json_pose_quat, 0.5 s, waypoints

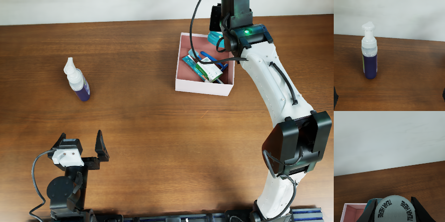R 575 -174 264, 82 -10 -56, -12 -99 0, 31. L 242 246 174, 99 -1 -14, 0 -100 9, 98. Camera 20 25 910, 36 -2 -93, -4 -100 0
{"right": {"position": [0.575, -0.174, 0.264], "rotation": [0.030, 0.880, -0.054, 0.470], "gripper": 0.031}, "left": {"position": [0.242, 0.246, 0.174], "rotation": [0.035, 0.755, 0.030, 0.655], "gripper": 0.098}}

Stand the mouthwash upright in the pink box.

{"right": {"position": [0.578, -0.188, 0.198], "rotation": [0.029, 0.887, -0.052, 0.459], "gripper": 0.000}, "left": {"position": [0.242, 0.246, 0.175], "rotation": [0.036, 0.754, 0.031, 0.655]}}
